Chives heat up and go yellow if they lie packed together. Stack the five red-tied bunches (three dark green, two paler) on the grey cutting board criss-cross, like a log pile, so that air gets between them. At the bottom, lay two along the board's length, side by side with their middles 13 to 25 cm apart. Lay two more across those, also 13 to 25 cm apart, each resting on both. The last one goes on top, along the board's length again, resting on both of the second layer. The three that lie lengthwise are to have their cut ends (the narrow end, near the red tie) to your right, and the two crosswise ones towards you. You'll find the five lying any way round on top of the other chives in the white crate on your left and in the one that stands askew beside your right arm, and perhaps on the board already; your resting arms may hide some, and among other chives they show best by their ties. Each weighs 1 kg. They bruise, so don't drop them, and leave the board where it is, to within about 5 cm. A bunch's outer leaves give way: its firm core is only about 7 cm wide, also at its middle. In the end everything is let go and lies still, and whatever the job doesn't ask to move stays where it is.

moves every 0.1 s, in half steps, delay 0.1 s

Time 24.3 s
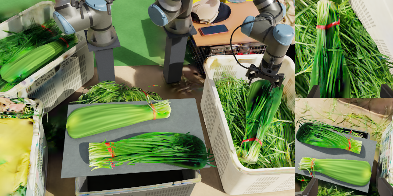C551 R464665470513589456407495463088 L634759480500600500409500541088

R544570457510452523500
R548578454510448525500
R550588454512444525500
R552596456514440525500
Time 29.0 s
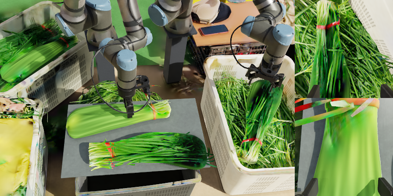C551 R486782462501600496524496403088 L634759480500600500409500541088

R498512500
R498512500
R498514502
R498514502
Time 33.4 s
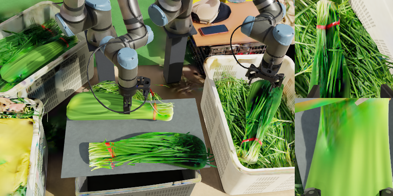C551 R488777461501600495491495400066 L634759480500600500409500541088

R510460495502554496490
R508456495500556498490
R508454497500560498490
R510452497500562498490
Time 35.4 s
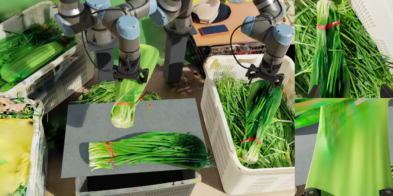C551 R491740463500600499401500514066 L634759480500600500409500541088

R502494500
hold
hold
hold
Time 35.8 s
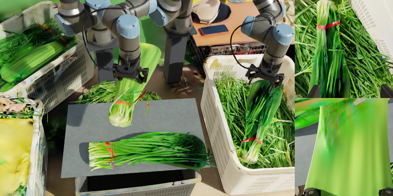C551 R491739463500600500401500517066 L634759480500600500409500541088

hold
R502502500500502500490
R502510498500508500490
R504522496500518500490
R506536494500526500490
R506544494500534502490
R508554495500540502490
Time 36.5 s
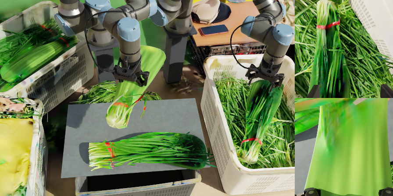C551 R492742462500600499404500528066 L634759480500600500409500541088

R508560495500546502490
R508568495500550500490
R508570497500554500490
R506574498500558500490
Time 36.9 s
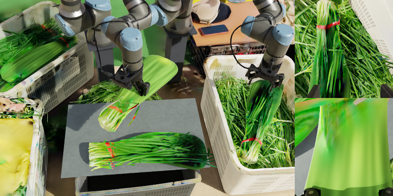C551 R494755461500600499419500558066 L634759480500600500409500541088

R506574500500560500490
R502576502500560502490
R502574506500558502490
R499570508502556500490
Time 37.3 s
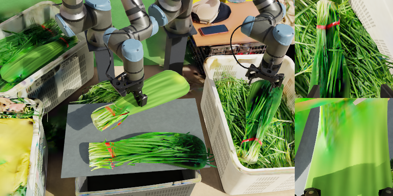C551 R495767461499600499446500584066 L634759480500600500409500541088

R499564508500554500490
R497560510500550500490
R495554510500546500490
R495546510502538500490
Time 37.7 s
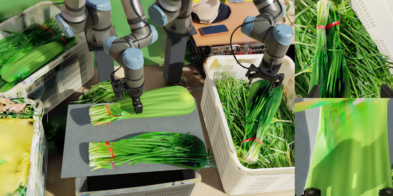C551 R495777462499600499472500596066 L634759480500600500409500541088

R495536508502532500490
R495528508500524500490
R498518506500516500490
R498510504500506500490
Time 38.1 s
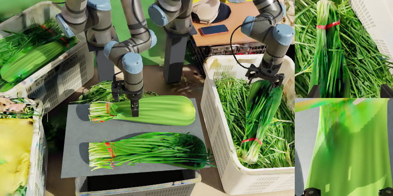C551 R495783463500600500492500600066 L634759480500600500409500541088

R498504502
hold
R498502502
R498502502
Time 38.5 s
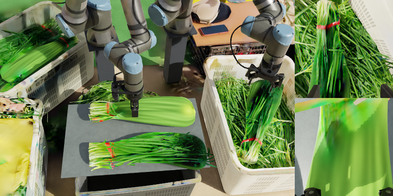C551 R495784463500600500492500600066 L634759480500600500409500541088

hold
R498506502
R500508502
R500512500
R500510500
R500508500
R500506500
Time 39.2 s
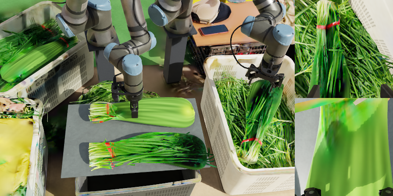C551 R495786463500600500492500600065 L634759480500600500409500541088

R500506500
R500506500
R500504500
R500504500
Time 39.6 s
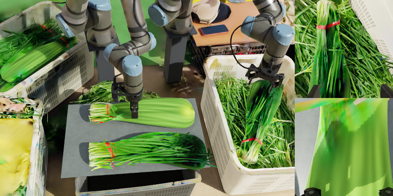C551 R495786463500600500492500600065 L634759480500600500409500541088

R500506500
R500506500
R500506500
R500504500
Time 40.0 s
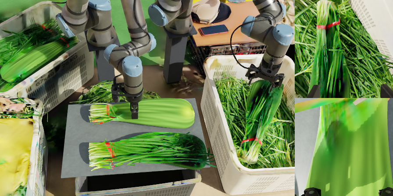C551 R495787463500600500492500600065 L634759480500600500409500541088

R500506500
R500506500
R500506500
R500506500500500500522
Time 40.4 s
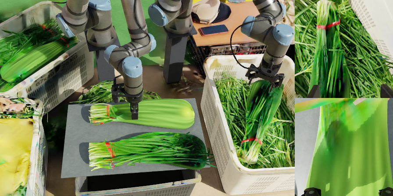C551 R495788463500600500492500600065 L634759480500600500409500541088

R500506500500500500522
R500504500500500500522
R500502500500500500515
hold
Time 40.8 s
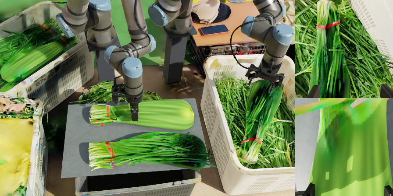C551 R495789463500600500492500600087 L634759480500600500409500541088

hold
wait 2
R500476500
R500424500
R498376504
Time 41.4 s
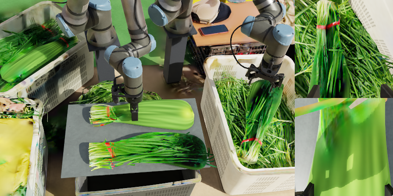C551 R495787463499600500492500600087 L634759480500600500409500541088

R496382506
R498434504
R500480500
hold
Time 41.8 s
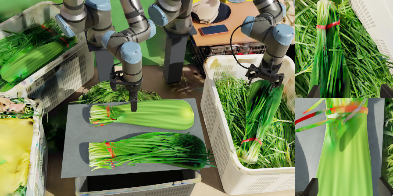C551 R494771464500600500492500600087 L634759480500600500409500541088

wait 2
R488494495500504500500
R455484480500514500500
R407466463500528500500
R355450450498542500500
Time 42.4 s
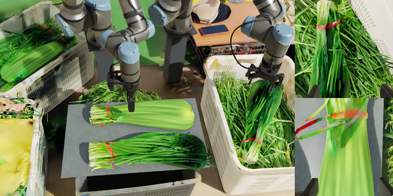C551 R489769462499600500497500600087 L634759480500600500409500541088

R315436453498554500500
R286428467500560500500
R272422488500564500500
R274422510500562500500
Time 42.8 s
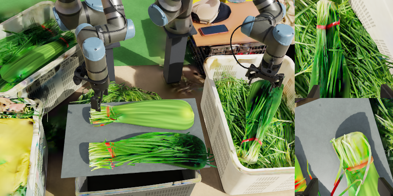C551 R451756455499600501535500594087 L634759480500600500409500541088

R291426532498560500500
R318434542500552500500
R360450543500540500500
R411466531500526500500
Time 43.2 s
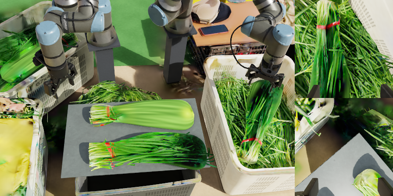C551 R417745461500600501564500577087 L634759480500600500409500541088

R461484515498512500500
R492494503
hold
hold
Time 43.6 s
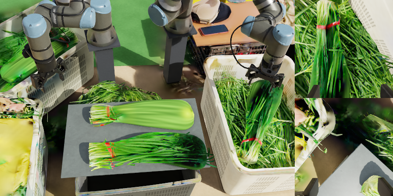C551 R412743463500600500568500574087 L634759480500600500409500541088

hold
R494500504
R475500510500506500500
R444502524500516500500
R415504539500528500500
R389506557500536500500
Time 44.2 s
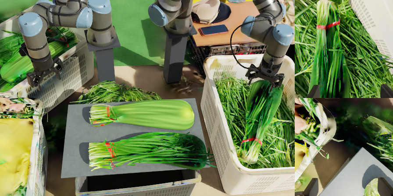C551 R404743466500600500573500568087 L634759480500600500409500541088

R371508578502542500500
R356508599502548500500
R348510622500554500500
R346510644500560500500
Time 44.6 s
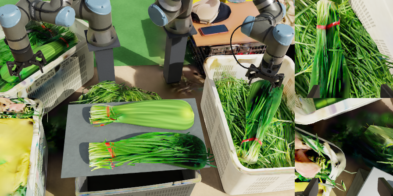C551 R379744483500600500590500544087 L634759480500600500409500541088

R352512667500564500500
R365510686500566500500
R379512705500568500500
R399512717500568500500
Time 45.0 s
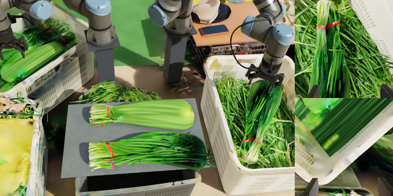C551 R354746515500600500600500505087 L634759480500600500409500541088

R418510724500568500500
R444512728500566500500
R466510726500566500500
R489510716500562500500
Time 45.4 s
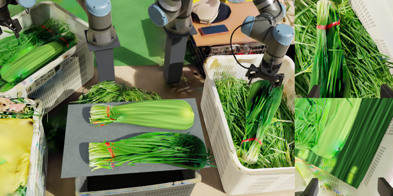C551 R342748550500600500595500469087 L634759480500600500409500541088

R506508701500558500500
R520510684502552500500
R529508663500548500500
R533506639500542500500
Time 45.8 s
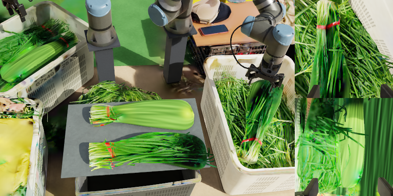C551 R344749589500600500576501434087 L634759480500600500409500541088

R533506609500534498500
R528504578500524498500
R520504550500516498500
R508502523500506500500
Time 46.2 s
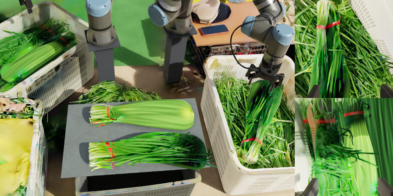C551 R349750605501600500564500423087 L634759480500600500409500541088

R502502506
hold
hold
hold
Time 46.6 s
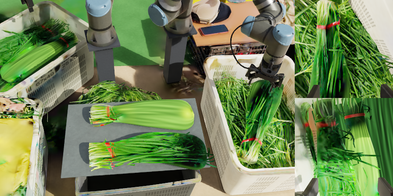C551 R349750606500600500563500422087 L634759480500600500409500541088

L511518493
L536570475
L562638457
L572688454
L561690463
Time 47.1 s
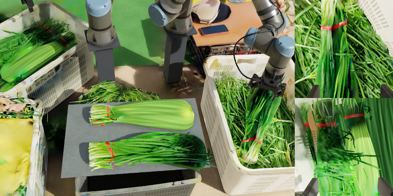C551 R349750606501600500563500422087 L640774475500600500409500541088

L540642479
L519570491
L506518500
hold
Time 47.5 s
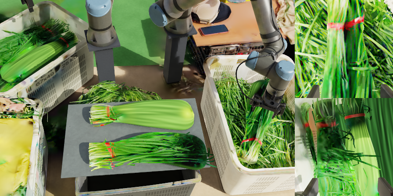C551 R349750606501600500563500422087 L647796472500600500409500541088

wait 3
L500510502500500494500
L500520504501500486500
L498530506503500482500
L496530506503500482500
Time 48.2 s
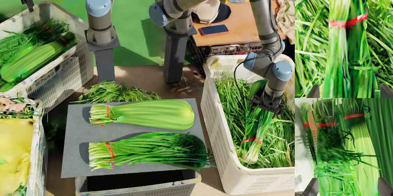C551 R349750606501600500563500422087 L647799472507600501409506541088

L496530506503500482500
L495530508502500480500
L498530506501500482500
L498530506503500482500
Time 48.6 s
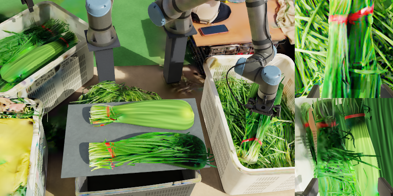C551 R349750606501600500563500422087 L647804473519598502410516541088

L498528506503500482500
L495528508503500482500
L495528508503500482500
L496530506503500482500
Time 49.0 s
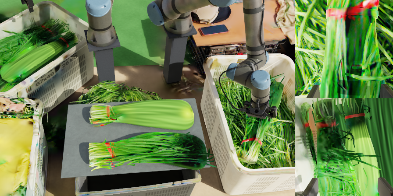C551 R349750606501600500563500422087 L647808474529596504412525541088

L498524504503500488500
L500518502
L502512500
L502514500
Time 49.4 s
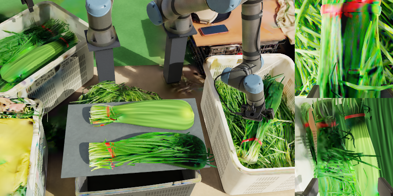C551 R349750606501600500563500422087 L647812475534594505414529542088

L504512500
L504512500
L504512500
L504512500
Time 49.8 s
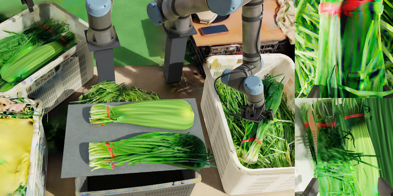C551 R349750606501600500563500422087 L648814475534594505414529542088

L504512500
L504512500
L504514500
L504512502
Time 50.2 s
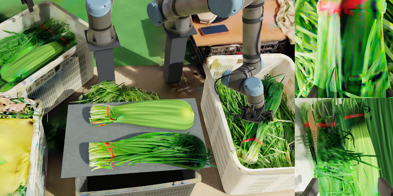C551 R349750606501600500563500422087 L649816475534594505414529542088

L504512502
L504512500
L504514500
L504512500
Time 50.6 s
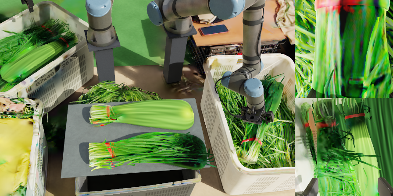C551 R349750606501600500563500422087 L649818475534594505414529542088

L502508500
L502504500
L500500500500500500460
L498496500500500500460
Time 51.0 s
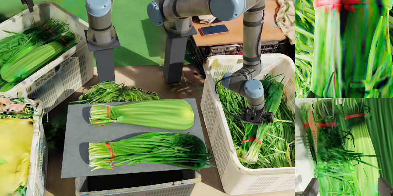C551 R349750606501600500563500422087 L650819475534594505414529542087

L496494500500500500460
L494486500498500500460
L496488498498500500460
L496490498498500500460
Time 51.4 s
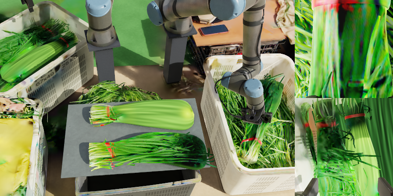C551 R349750606501600500563500422087 L649818476534594505414529542067

L502486496500500498460
L500478496
L500470496
L500470496
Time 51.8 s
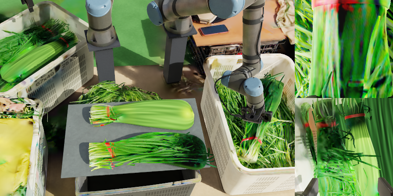C551 R349750606501600500563500422087 L649816476534594506414529542067

L500472496
L500472498
L500480498
L500488498
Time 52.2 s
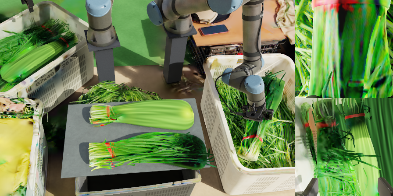C551 R349750606501600500563500422087 L648812476534594505414529542067

L500496498
L500496498
L500496498
L502496498
hold
